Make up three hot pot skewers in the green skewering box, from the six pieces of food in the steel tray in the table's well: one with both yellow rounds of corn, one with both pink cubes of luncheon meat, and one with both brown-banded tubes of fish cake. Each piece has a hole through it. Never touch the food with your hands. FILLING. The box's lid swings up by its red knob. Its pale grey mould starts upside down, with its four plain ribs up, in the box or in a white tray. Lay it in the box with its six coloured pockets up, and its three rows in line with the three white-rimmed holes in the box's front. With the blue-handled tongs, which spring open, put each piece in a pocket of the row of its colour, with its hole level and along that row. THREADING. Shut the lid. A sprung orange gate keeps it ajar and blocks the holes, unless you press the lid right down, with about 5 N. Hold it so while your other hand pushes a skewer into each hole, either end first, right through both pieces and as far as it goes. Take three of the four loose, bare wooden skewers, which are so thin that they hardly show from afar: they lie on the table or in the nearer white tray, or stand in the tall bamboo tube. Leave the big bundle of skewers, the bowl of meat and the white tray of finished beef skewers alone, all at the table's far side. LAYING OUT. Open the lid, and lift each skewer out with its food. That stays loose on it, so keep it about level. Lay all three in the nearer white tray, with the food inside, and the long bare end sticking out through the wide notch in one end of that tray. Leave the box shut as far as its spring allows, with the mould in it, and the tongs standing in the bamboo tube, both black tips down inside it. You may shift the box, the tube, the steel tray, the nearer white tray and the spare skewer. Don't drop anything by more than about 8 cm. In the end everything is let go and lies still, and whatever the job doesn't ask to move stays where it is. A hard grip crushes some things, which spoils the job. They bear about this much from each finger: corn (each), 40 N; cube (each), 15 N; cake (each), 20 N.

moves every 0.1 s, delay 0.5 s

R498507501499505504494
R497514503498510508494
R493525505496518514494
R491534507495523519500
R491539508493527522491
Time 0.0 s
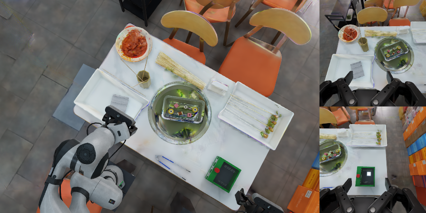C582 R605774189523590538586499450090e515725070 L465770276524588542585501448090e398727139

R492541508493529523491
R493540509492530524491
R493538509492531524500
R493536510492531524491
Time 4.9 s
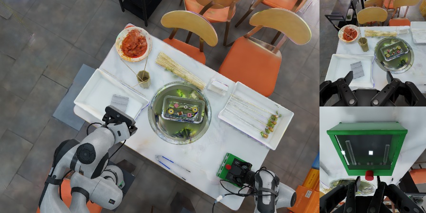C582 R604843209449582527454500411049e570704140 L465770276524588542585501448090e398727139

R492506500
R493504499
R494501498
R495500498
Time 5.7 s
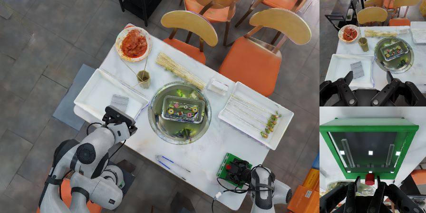C582 R602847211449582527454500411049e571705143 L465770276524588542585501448090e398727139

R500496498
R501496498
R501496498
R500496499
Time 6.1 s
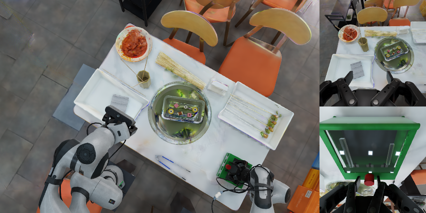C582 R600848211449582526454500411049e571705143 L465770276524588542585501448090e398727139

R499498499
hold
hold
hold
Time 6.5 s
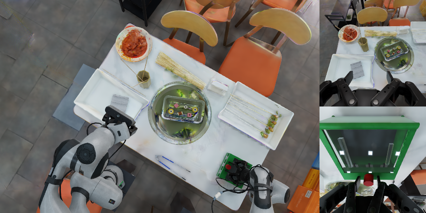C582 R601848210449582526454500411049e571705143 L465770276524588542585501448090e398727139

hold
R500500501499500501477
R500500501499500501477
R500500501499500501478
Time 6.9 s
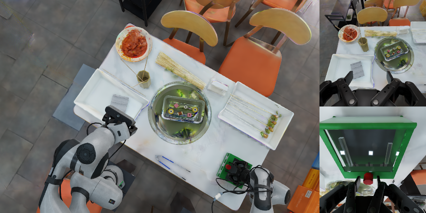C582 R600847210449582527454501411049e570705142 L465770276524588542585501448090e398727139

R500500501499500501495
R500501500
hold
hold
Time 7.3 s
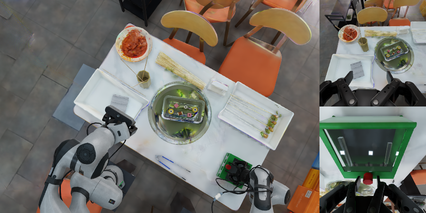C582 R600847210449582527454500411030e570705142 L465770276524588542585501448090e398727139

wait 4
R502492499500500502500
R504483498501500504500
R508473496503500506500
R511465494504500507500
R517461492504500507500
R521460490505500507500
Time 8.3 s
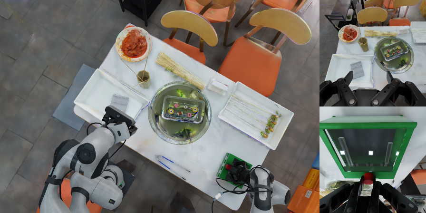C582 R600847210449582527454500411027e570705142 L465770276524588542585501448090e398727139

R526462487505500506500
R530465485506500506500
R533470484506500505500
R535475483506500505500
